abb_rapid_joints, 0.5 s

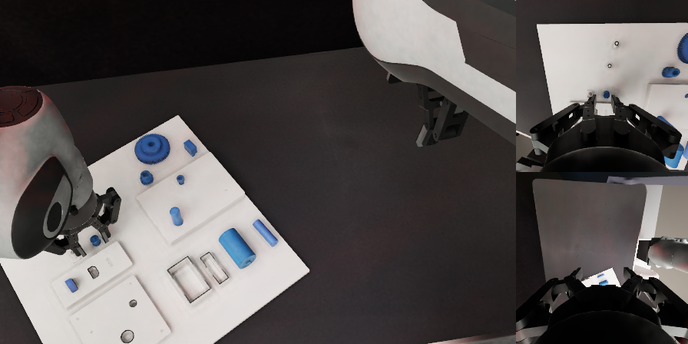R joints 0 -40 0 -152 -1 113 44, 339 -252 316, 2 -1 -100, -100 -3 -2, 85. L joints 9 9 -16 -156 10 163 -88, 388 185 37, -2 1 -100, 43 -90 -2, 32. Camera 1 -6 797, 51 -10 -85, -20 -98 0
T_ROB_R: MoveAbsJ [0.4,-40.5,-0.1,-152.3,-0.9,113.3,43.9], vmax, fine, tool0;
T_ROB_R: g_MoveTo 85.0;
T_ROB_L: MoveAbsJ [8.8,8.8,-16.3,-155.8,10.1,163.0,-87.7], vmax, fine, tool0;
T_ROB_L: g_MoveTo 31.8;

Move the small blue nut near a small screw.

T_ROB_L: MoveAbsJ [7.8,11.1,-14.9,-154.7,11.2,165.2,-88.3], vmax, fine, tool0;
